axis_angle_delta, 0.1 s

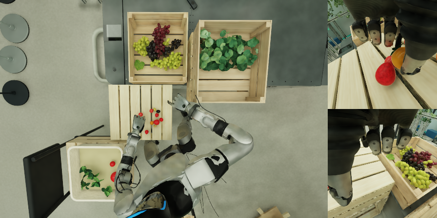R 171 -209 274, -12 20 -97, 93 38 -3, 82, tips -9 42 142, -4 152 140, -20 81 88, -31 82 80, -48 89 77. L 205 49 158, -1 2 -100, 62 -78 -2, 33, tips 6 70 142, 5 118 143, 11 84 89, 24 88 82, 39 94 78. Camera 252 -172 987, -8 6 -99, -56 -83 0

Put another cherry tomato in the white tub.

right position: 0.0 0.0 0.0; rotation: 0.98 0.08 -0.20 0.1
left position: 0.3 -1.0 1.9; rotation: -1.00 -0.06 -0.01 1.7; gripper: 0.0
